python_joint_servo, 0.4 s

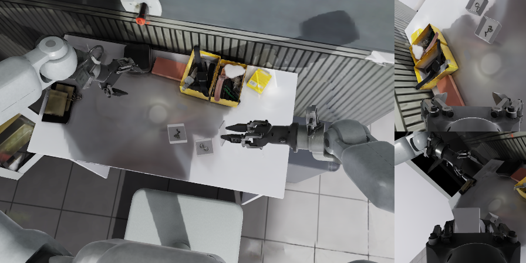R joints 77 43 -147 103 120 -1 -62, 405 -104 205, 0 93 -37, 73 -25 -63, 49. L joints 123 35 -79 -94 -19 -17 43, 538 197 136, 23 -50 -84, -69 53 -50, 88. Camera 143 -63 1113, 27 4 -96, 16 -99 0
right.servo_j([1.350, 0.756, -2.573, 1.792, 2.093, -0.009, -1.081])
right.gripper.move(0.049)
left.servo_j([2.147, 0.605, -1.373, -1.639, -0.338, -0.301, 0.744])
left.gripper.move(0.088)

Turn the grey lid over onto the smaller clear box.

right.servo_j([1.492, 0.521, -2.659, 1.983, 2.308, 0.189, -1.238])
right.gripper.move(0.042)
left.gripper.move(0.089)
